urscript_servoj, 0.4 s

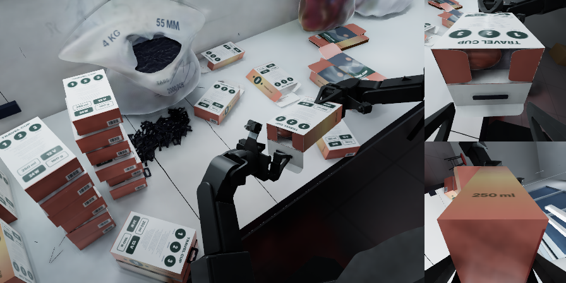R joints -49 55 81 -77 8 -14 -71, 406 -209 255, -3 100 6, 32 -4 95, 55. L joints 21 -19 -26 92 69 -45 -60, 369 1 249, 2 -95 -31, -94 -12 32, 79. Camera 77 399 832, 54 -37 -75, -58 -82 -1
servoj([-0.8496, 0.9540, 1.4192, -1.3410, 0.1472, -0.2364, -1.2395]) # right
rq_move(116) # right
servoj([0.3586, -0.3267, -0.4592, 1.6113, 1.1963, -0.7770, -1.0401]) # left
rq_move(52) # left

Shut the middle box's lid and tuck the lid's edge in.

rq_move(127) # right
servoj([0.3544, -0.3462, -0.4538, 1.6148, 1.1954, -0.7724, -1.0437]) # left
rq_move(51) # left
